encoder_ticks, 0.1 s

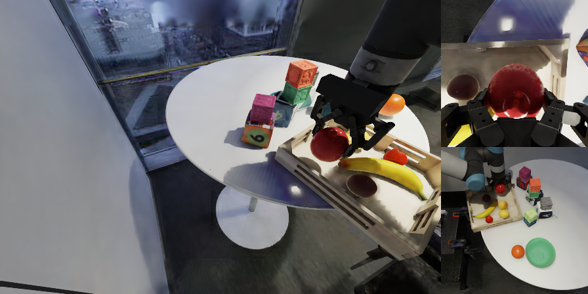R joints -173 -81 123 -131 -90 -93, 439 186 91, 0 0 -100, 99 16 0, 66. Camera 284 534 378, 63 -28 -73, -41 -91 -1
77,1123,3445,553,1023,993,66

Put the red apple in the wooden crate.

77,1124,3447,551,1023,992,26
